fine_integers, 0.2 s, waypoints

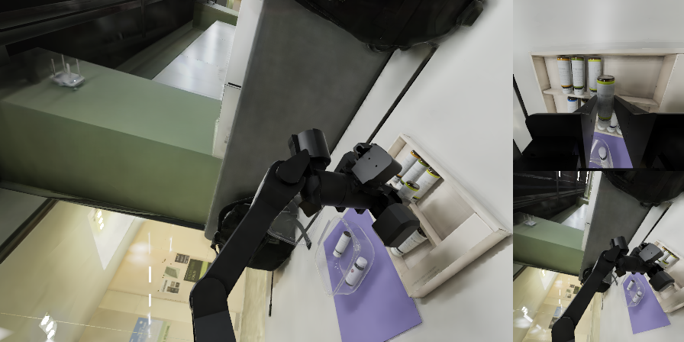R 527 -145 63, 22 3 -97, -97 -7 -22, 20. Camera 195 -382 390, 78 61 -13, 5 -28 -96
52692,-14547,6324,-21677,20175,-2186,1960

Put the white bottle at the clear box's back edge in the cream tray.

52739,-17083,5593,-21503,20293,-2344,1302
